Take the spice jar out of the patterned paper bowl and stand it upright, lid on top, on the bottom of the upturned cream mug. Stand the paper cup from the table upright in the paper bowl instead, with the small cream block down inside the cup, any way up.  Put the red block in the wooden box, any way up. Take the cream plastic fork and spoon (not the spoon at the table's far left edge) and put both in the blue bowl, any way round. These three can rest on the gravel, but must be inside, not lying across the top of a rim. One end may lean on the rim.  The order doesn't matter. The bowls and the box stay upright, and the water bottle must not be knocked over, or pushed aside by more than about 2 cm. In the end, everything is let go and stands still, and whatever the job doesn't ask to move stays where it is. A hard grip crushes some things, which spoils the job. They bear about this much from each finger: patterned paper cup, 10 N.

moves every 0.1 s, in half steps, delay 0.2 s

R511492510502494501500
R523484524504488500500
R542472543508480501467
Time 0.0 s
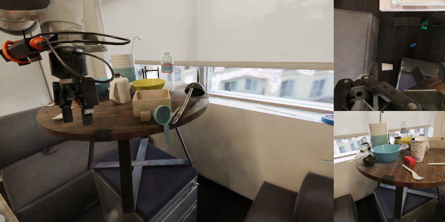C522 R442548342501597478417513554088e344456292

R557464559510472502467
R566460569511470504470
R552472556509476505480
R556476557511476506490
R560478563512474507500
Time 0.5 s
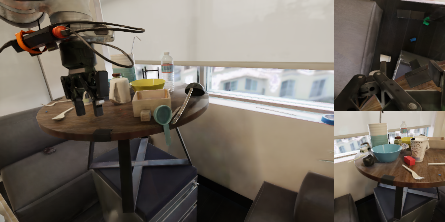C522 R449543349505598482411513543060e349454294

R568474570512470507500
R559476560511474506500
R562478563511474506500
R566480569511470506500
R572480576512468507500
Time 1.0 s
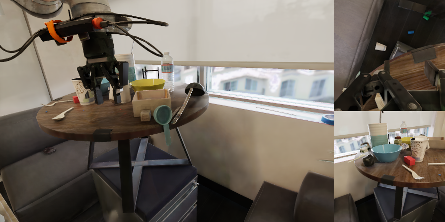C522 R459539358505599488405509530055e358450299

R562484563511474506500
R563484562508474507500
R559486558508476507500
R556484555509476505500
R550486548507480505500
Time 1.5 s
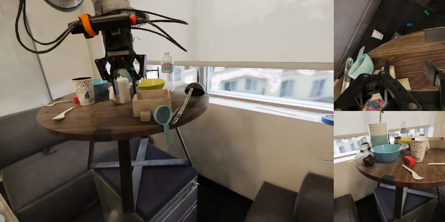C522 R468536369504600494401504514055e368448306

R542488541507482505500
R534490534505486504500
R528490529505488504500
R523490525505490504500
R520492522505490504500
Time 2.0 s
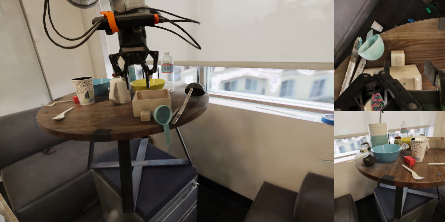C522 R476534376502600497400502503055e374448313

R518492521505490504500
R516492521504490506500
R516492521502490505500
R512492515502494505500
R505494510500496504500
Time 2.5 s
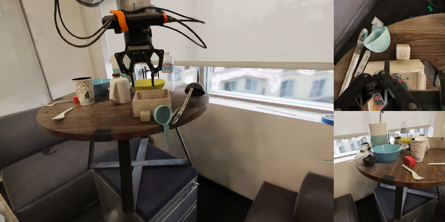C522 R479533379502600499400502499055e377448316

R500494506
R498494506
R497494503
R497494503
R499496504
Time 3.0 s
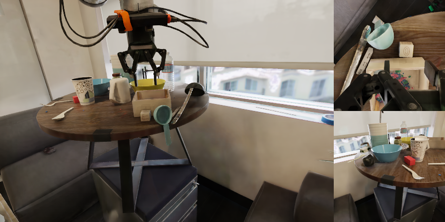C522 R480533380502600499400502497055e378448318

R499498504
hold
hold
hold
hold
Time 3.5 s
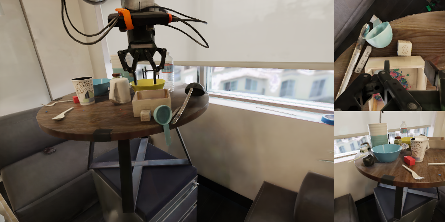C522 R480533381500600500400500496055e379448319

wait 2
R498508499500500500488
R496518499500500500488
R490544498500502500491
R484570498503504499500
R483586500503506499500
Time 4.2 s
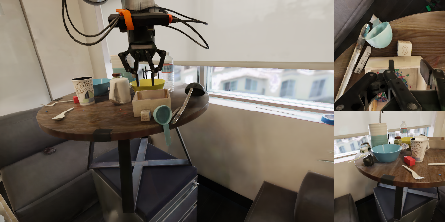C522 R480533380499600499400499496043e379448319

R487586501503506497500
R491572501504506495500
R495560502504506495500
R497548503504506495500
R499542504504506495500
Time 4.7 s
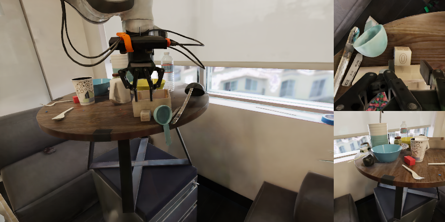C522 R477546380498600498400498496043e380448320

R501534503504506495500
R501532503504504495500
R501528503502504494500
R501528503502504494500
R501526503504504495500
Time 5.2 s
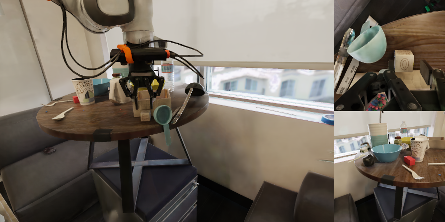C522 R477552380498600499400498497043e381448322

R501524503504504495500
R499522502504504495500
R499516502504504495500
R499512502504504495500
R501510503504504495500
